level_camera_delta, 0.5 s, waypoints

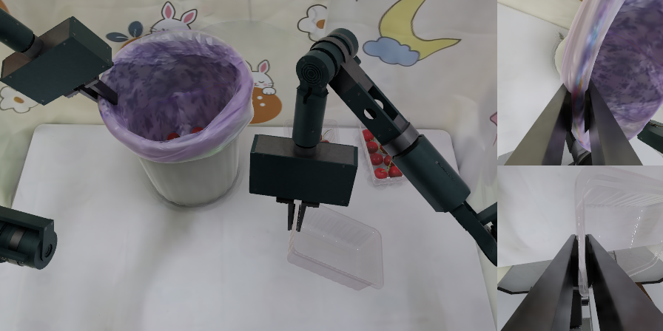R 77 718 306, -2 95 -31, 99 -3 -17, 6. L -250 665 518, 47 88 8, 87 -48 15, 8. Camera 942, 0 87 50, 100 0 0

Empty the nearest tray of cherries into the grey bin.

R494602437541427467498 L500500500500500500495
